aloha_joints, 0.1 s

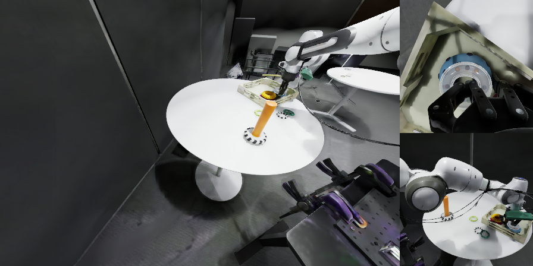R joints -21 74 -2 -42 3 117 -59, 736 -304 22, 0 0 -100, -60 80 0, 32. Camera 278 509 437, 63 -29 -72, -42 -91 1
[-0.375, 1.299, -0.033, -0.739, 0.050, 2.039, -1.031, 0.37]

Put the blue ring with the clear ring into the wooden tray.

[-0.374, 1.281, -0.034, -0.763, 0.051, 2.045, -1.025, 0.58]
